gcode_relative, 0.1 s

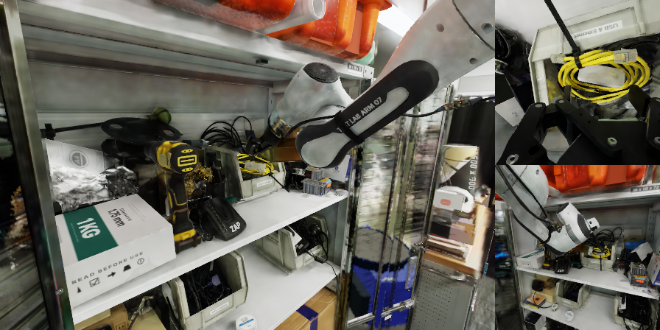R 806 48 464, 75 -9 -65, 13 99 2, 74. Camera 167 442 603, 86 -46 -21, -47 -88 1

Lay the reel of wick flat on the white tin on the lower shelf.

G91 G1 X-10.6 Y-7.8 Z-0.9 A0.1 B1.1 C-0.9 S66.5
